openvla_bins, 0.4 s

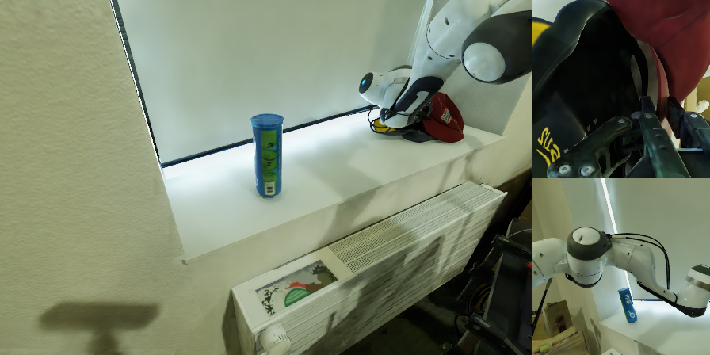R 615 -228 993, 86 22 47, 51 -50 -70, 18. Camera 421, -3 -85 -53

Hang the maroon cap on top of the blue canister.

127 129 127 128 128 127 0
